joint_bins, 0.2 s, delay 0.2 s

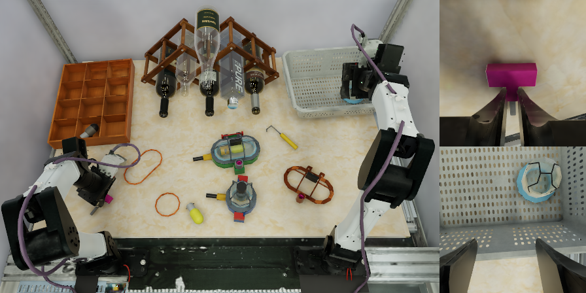R joints -15 106 89 -28 -11 -13, 483 -416 158, 71 0 -70, 2 -100 2, 65. L joints 18 78 38 -44 7 49, 181 373 15, 12 -8 -99, -53 -85 0, 12. Camera -153 -37 957, 48 4 -87, 0 -100 -4

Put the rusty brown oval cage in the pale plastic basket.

128 117 117 118 119 112 155 128 125 131 123 129 128 0
